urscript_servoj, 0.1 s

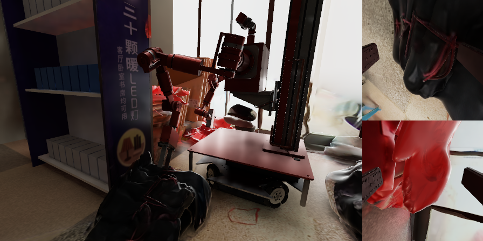R joints -27 107 -63 -46 86 96 76, 346 -464 256, 7 -91 -41, 2 -41 91, 93. L joints -13 77 71 -111 96 -53 72, 247 470 248, -7 52 -85, 27 -81 -52, 94. Camera -194 1065 626, 49 -84 -22, -86 -51 1
servoj([-0.4701, 1.8658, -1.1063, -0.8028, 1.5023, 1.6752, 1.3210]) # right
rq_move(2) # right
servoj([-0.2246, 1.3485, 1.2463, -1.9388, 1.6750, -0.9242, 1.2491]) # left
rq_move(0) # left

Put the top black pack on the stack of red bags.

servoj([-0.4745, 1.8634, -1.1067, -0.7966, 1.5021, 1.6721, 1.3123]) # right
rq_move(1) # right
servoj([-0.1850, 1.4873, 1.2240, -1.9261, 1.7267, -0.9671, 1.2764]) # left
